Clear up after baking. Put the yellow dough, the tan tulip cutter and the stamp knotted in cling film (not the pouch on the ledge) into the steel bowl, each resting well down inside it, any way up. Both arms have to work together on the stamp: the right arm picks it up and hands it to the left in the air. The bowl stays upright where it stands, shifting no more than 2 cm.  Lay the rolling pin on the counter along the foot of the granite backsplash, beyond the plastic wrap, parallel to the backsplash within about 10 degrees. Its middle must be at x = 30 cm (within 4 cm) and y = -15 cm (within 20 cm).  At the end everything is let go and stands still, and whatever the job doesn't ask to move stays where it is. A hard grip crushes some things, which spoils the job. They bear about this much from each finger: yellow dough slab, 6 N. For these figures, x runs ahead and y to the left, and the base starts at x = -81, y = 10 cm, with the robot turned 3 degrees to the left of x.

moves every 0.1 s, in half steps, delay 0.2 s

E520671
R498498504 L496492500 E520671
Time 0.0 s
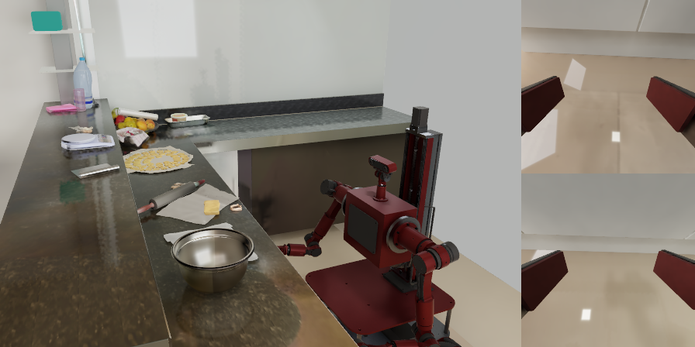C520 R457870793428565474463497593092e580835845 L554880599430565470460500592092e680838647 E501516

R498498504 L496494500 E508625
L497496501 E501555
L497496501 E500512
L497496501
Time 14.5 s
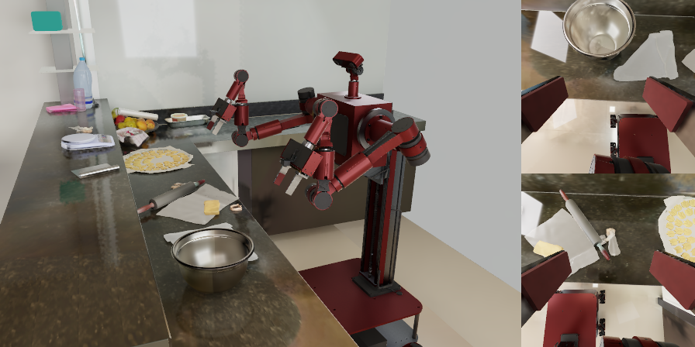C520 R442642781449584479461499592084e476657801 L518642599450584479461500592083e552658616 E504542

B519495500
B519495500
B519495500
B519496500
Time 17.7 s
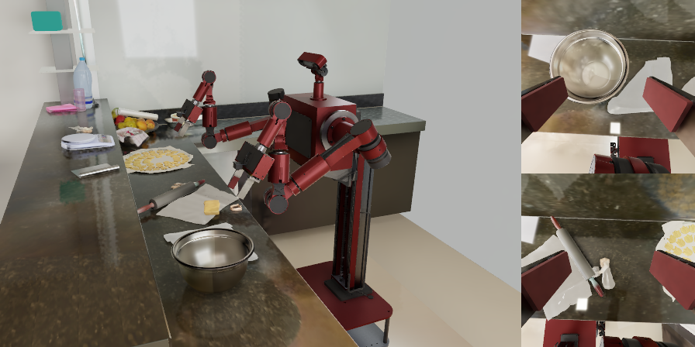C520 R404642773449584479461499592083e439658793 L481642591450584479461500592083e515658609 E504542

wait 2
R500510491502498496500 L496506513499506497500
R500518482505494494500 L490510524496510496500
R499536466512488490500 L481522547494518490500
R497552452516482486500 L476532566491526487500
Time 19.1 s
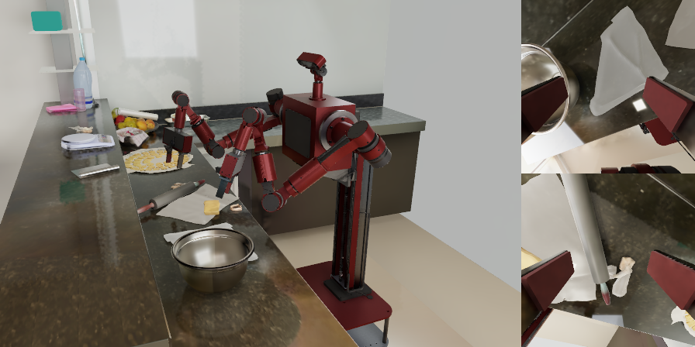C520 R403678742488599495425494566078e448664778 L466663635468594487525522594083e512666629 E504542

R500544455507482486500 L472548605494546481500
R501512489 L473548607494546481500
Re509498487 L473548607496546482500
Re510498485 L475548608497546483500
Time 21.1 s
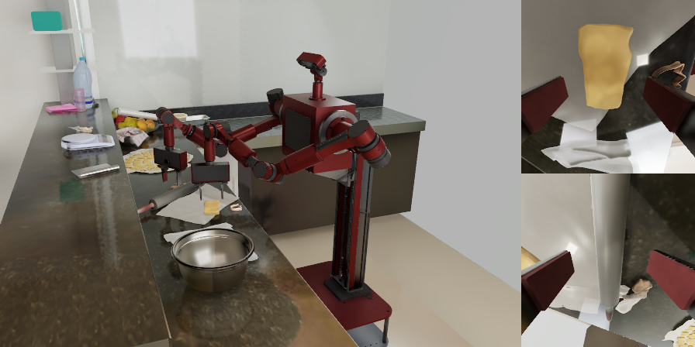C520 R402689732500600500416500554078e452662771 L449698708501600500599499513083e507651663 E504542

R501538503 L500536500e513528509
R502542501501502498500 L500538500500502500500e516530513
R502540501 L502534501
R500534500e518518496 L502526501
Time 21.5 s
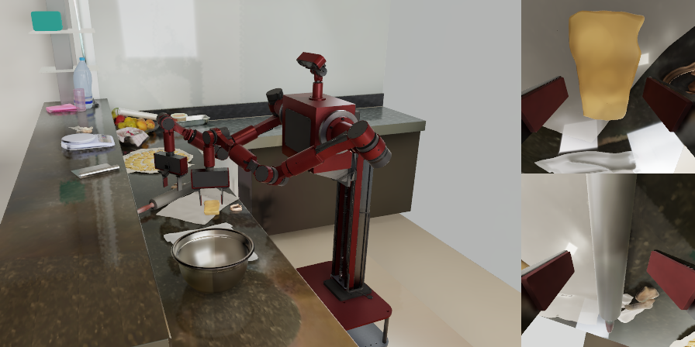C520 R402697732500600500416500554078e454666771 L449706707501600500599499512083e508654663 E504542

R500528500e517514493 L500514500
R502524501
R500514500
Le505508507
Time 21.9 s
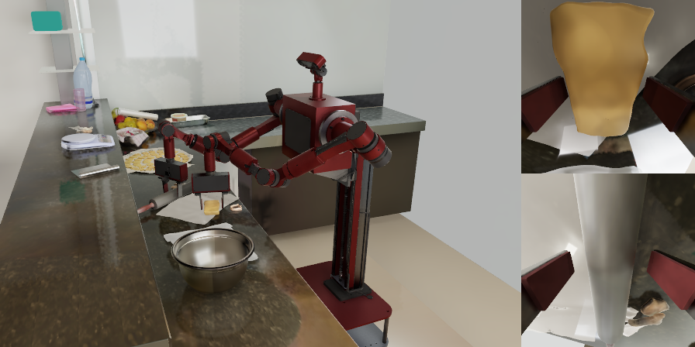C520 R402703732500600500416500555078e456669771 L449709708501600500599499511083e510657664 E504542

Le505508507
hold
hold
hold
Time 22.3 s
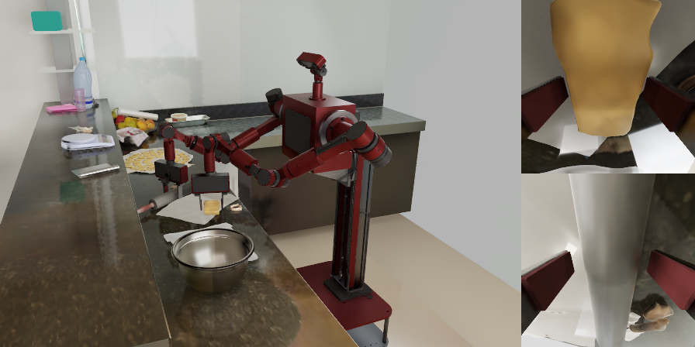C520 R402704732501600501416500555078e457669771 L449709707501600500599499511083e510657665 E504542

hold
hold
hold
hold
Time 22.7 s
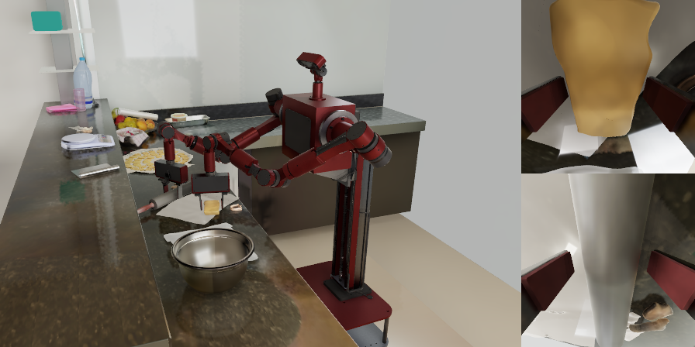C520 R402704732501600501416500555078e457669771 L449709707501600500599499512083e510657665 E504542

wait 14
L500498500500500500495
L500498500500500500495
L500500500500500500495
L500500500500500500495
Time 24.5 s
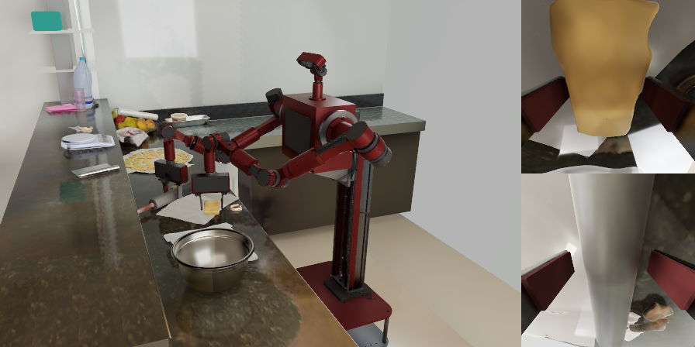C520 R402704732501600501416500555078e457669771 L449709707501600500599499512079e510657665 E504542

L500498500500500500495
L500498500500500500495
L500500500500500500495
L500500500500500500495
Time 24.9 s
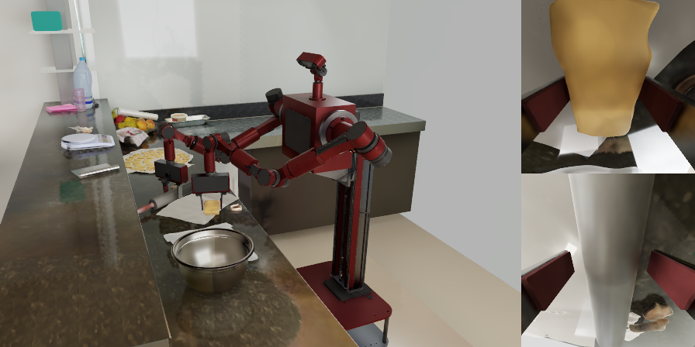C520 R402704732501600501416500555078e457669771 L449709707501600500599499512071e510657665 E504542

L500498500500500500495
L500500500500500500495
L500500500500500500495
L500498500500500500495
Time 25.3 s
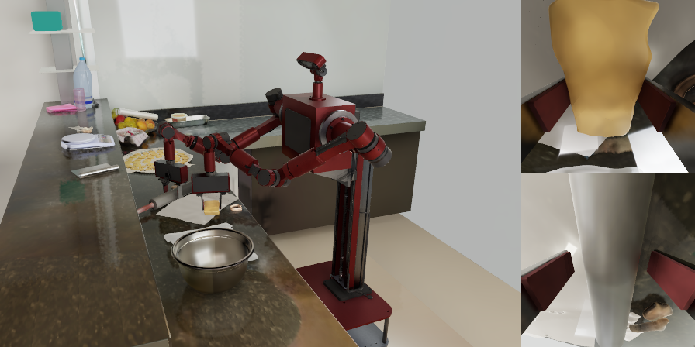C520 R402704732501600501416500555078e457669771 L449709707501600500599499512066e510657665 E504542

hold
hold
hold
hold
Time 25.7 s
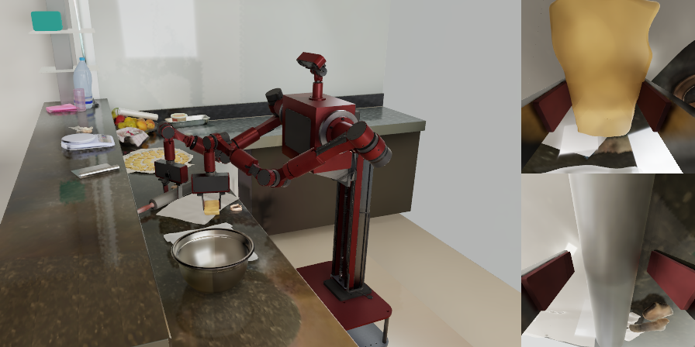C520 R402704732501600501416500555078e457669771 L449709707501600500599499512062e510657665 E504542

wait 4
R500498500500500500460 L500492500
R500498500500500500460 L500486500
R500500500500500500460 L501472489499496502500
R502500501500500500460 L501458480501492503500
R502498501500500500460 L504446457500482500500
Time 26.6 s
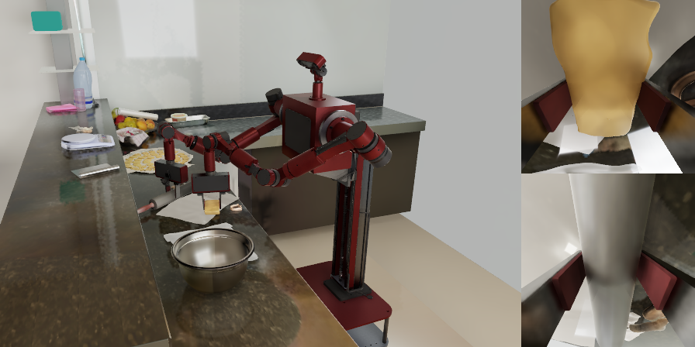C520 R402704732501600501416500555050e457669771 L449706707501600500599499512062e510657664 E504542

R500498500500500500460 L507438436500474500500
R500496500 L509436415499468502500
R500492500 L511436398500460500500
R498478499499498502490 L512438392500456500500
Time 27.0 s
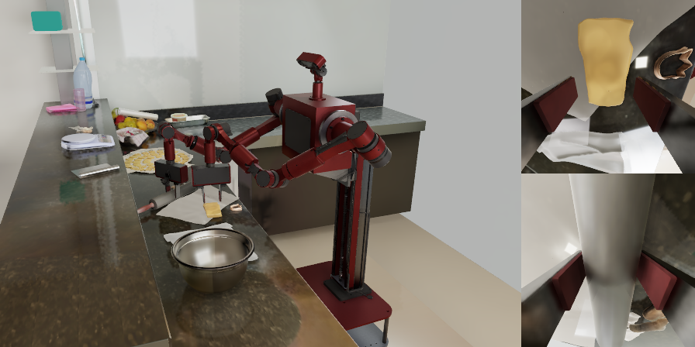C520 R402704732501600501416500555050e457669771 L451692691501600500594499534062e508657657 E504542

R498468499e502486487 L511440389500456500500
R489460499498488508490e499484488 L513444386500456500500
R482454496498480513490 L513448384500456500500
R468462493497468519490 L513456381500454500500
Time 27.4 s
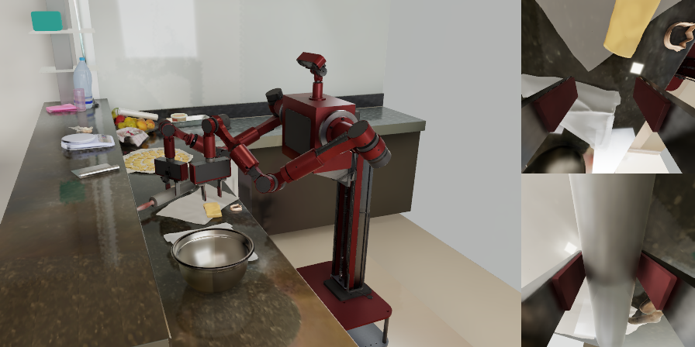C520 R402699733498600500414498551050e457668770 L454680670501600500580499560062e508657648 E504542

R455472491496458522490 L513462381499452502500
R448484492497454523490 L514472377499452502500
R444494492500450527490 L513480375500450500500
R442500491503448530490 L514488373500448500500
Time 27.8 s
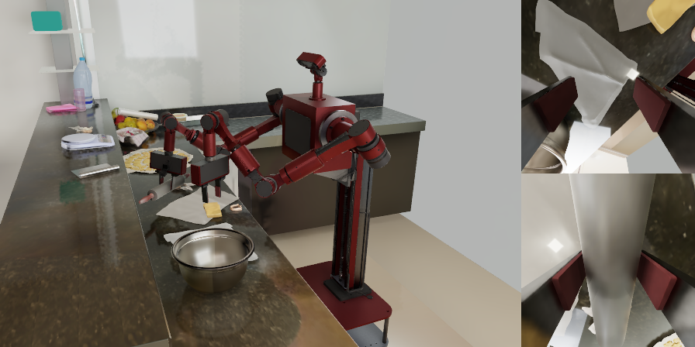C520 R393693730484599495404485522049e455668772 L456673644500600500553500585062e508657636 E504542

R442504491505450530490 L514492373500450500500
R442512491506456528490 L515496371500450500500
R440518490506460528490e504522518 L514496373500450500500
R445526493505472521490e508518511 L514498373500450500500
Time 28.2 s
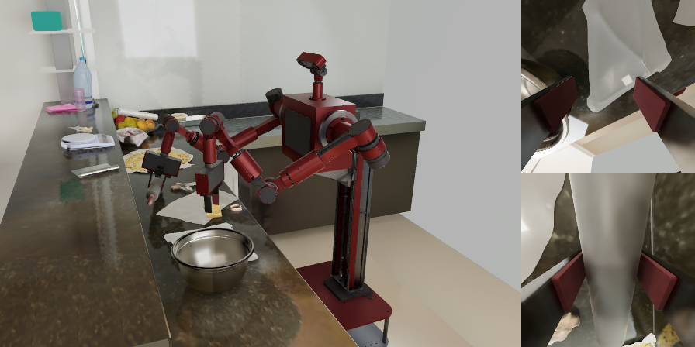C520 R380695728466593488408464484049e454671778 L459671617500600500517500599062e509656623 E504542

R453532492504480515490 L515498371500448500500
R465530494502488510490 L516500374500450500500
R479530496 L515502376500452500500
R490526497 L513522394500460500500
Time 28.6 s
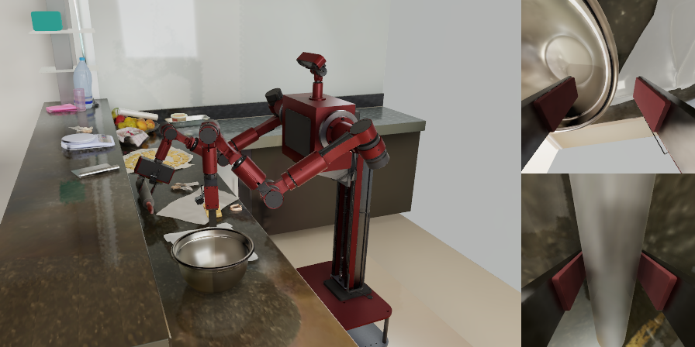C520 R370701727457589484417454468050e454675781 L463671590501600500479500598062e513654609 E504542

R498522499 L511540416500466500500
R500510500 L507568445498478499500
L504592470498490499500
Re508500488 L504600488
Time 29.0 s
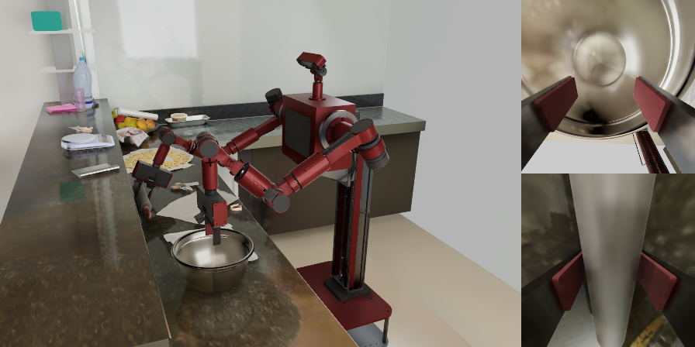C520 R368704726456588484418453468050e455676781 L465679571500600500455501589062e517655601 E504542

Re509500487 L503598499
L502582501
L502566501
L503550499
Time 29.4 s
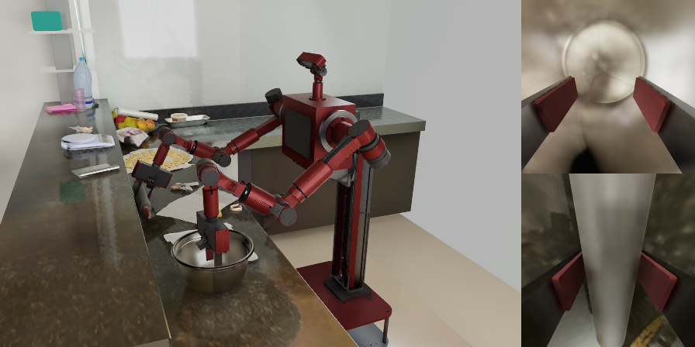C520 R368704726456588484418453468050e455676780 L465701570501600500453501588061e523667601 E504542

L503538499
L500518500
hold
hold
